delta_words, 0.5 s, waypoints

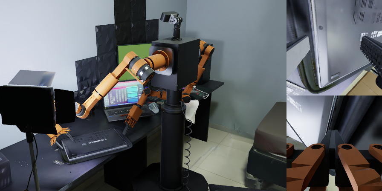R -123 856 1624, -46 71 -53, 47 70 53, 0. L -465 849 1458, 48 85 23, 76 -53 37, 73. Camera 897, 0 34 94, 100 0 0

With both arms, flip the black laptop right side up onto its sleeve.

R left 2 down 14 near 5 ccw 1 tipleft 1 L down 13 near 2 tipaway 0
